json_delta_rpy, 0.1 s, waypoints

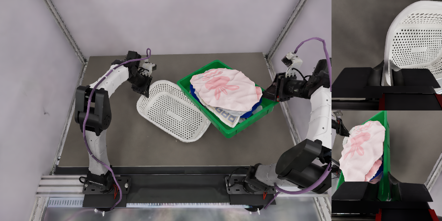R 310 -350 242, 63 49 -61, 37 -87 -31, 13. L 432 150 71, 22 -38 -90, -53 -82 22, 13. Camera -110 18 860, 49 3 -87, 0 -100 -4

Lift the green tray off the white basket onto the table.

{"right": {"position": {"x": 0.0, "y": -2.0, "z": 0.0}, "grip": 0.00}, "left": {"position": {"x": -10.0, "y": 10.0, "z": 35.0}, "rotation": {"roll": -1.5, "pitch": 0.0, "yaw": -2.5}, "grip": 0.46}}
